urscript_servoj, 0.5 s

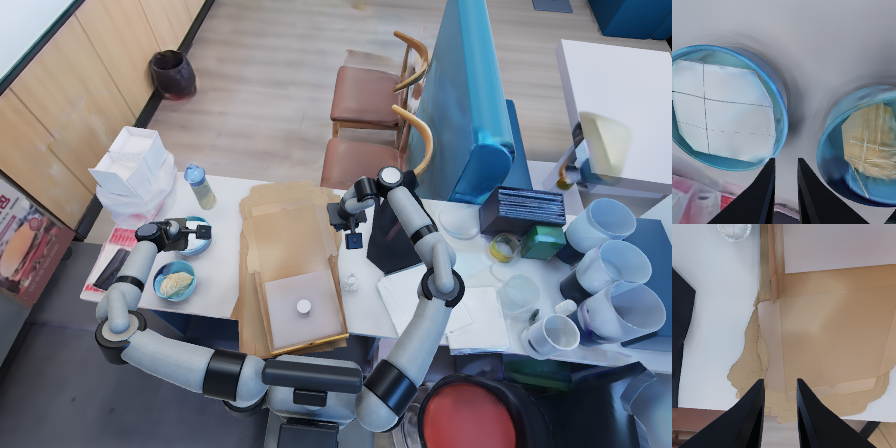R joints -93 27 -66 -67 2 -75 -79, 440 -23 265, 1 17 -98, -27 95 16, 19. L joints -84 77 -85 -80 8 2 -62, 410 478 136, 16 6 -99, -97 -16 -17, 13. Camera -101 -42 1186, 51 3 -86, 9 -100 1
servoj([-1.6271, 0.4794, -1.1468, -1.1662, 0.0406, -1.3049, -1.3739]) # right
rq_move(202) # right
servoj([-1.4725, 1.3497, -1.4794, -1.4035, 0.1440, 0.0363, -1.0818]) # left
rq_move(218) # left

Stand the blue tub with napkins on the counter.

rq_move(197) # right
servoj([-1.4977, 1.3615, -1.4847, -1.4218, 0.1529, 0.0485, -1.0930]) # left
rq_move(219) # left
